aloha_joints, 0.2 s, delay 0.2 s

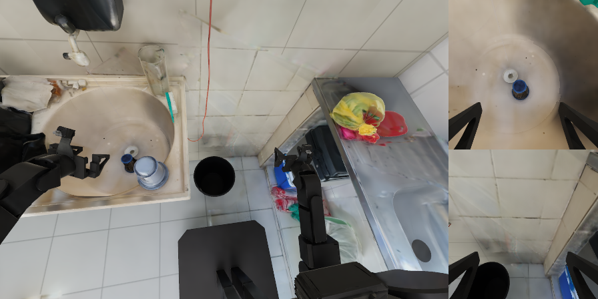R joints 3 5 -2 -113 -6 -1 43, 437 -231 -12, 93 -1 -37, -1 -100 -1, 99. L joints 88 -82 -110 87 86 -17 -24, 448 469 57, 63 -28 -73, -38 -92 2, 89. Camera 184 153 623, 39 -17 -90, -13 -98 12
[1.531, -1.429, -1.912, 1.513, 1.493, -0.298, -0.425, 0.89, 0.048, 0.087, -0.028, -1.976, -0.099, -0.019, 0.744, 0.99]

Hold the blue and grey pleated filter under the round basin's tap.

[1.368, -1.204, -2.005, 1.146, 1.447, -0.529, -0.312, 0.90, 0.047, 0.091, -0.032, -1.978, -0.105, -0.017, 0.747, 0.99]
